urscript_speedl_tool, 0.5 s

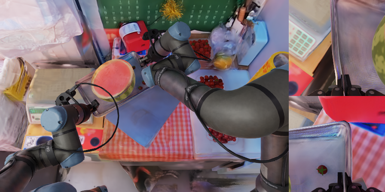R -5 891 593, -46 88 13, 79 34 51, 6. L -222 891 356, 17 87 47, 75 -42 51, 6. Camera 955, 0 90 43, 100 0 0

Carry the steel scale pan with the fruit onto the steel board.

speedl(in_tool([-0.014, 0.022, -0.014, 0.05, -0.03, -0.10]), a=5) # right
rq_move(254) # right
speedl(in_tool([-0.053, 0.030, -0.002, 0.02, 0.04, -0.09]), a=5) # left
rq_move(255) # left
